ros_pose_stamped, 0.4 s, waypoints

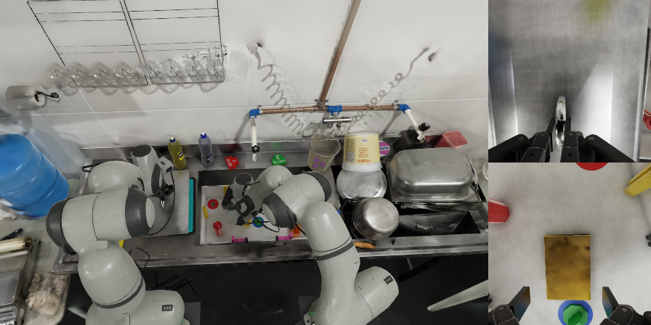R 500 -14 -142, -1 0 -100, 94 -34 -1, 88. L 505 351 78, 0 0 -100, 4 -100 0, 14. Camera -122 16 1250, 56 -3 -83, -5 -100 0
right_pose: {position: {x: 0.4998, y: -0.0140, z: -0.1420}, orientation: {x: -0.820, y: -0.573, z: 0.003, w: 0.002}}
right_gripper: {position: 0.0875}
left_pose: {position: {x: 0.5055, y: 0.3508, z: 0.0782}, orientation: {x: -1.000, y: -0.018, z: 0.001, w: 0.001}}
left_gripper: {position: 0.0139}

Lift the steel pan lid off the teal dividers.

right_pose: {position: {x: 0.4997, y: -0.0140, z: -0.1420}, orientation: {x: -0.820, y: -0.573, z: 0.004, w: 0.002}}
left_pose: {position: {x: 0.4768, y: 0.4354, z: 0.0833}, orientation: {x: -1.000, y: -0.007, z: 0.000, w: 0.000}}
left_gripper: {position: 0.0001}
